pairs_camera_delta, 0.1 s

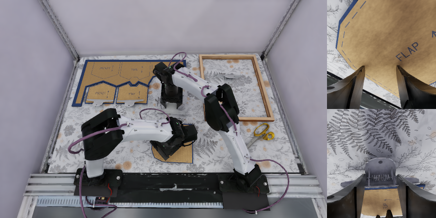R 41 -18 939, 6 37 93, 100 4 -8, 50. L 25 191 847, -16 32 93, 74 -59 33, 49. Camera 855, -2 -49 -87

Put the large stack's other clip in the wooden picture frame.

R: position x=-8 y=-10 z=+2 rotation rx=+1.2 ry=-1.5 rz=+1.5 grip=-41 | L: position x=-1 y=+3 z=+1 rotation rx=+0.1 ry=+0.1 rz=-0.1 grip=+1
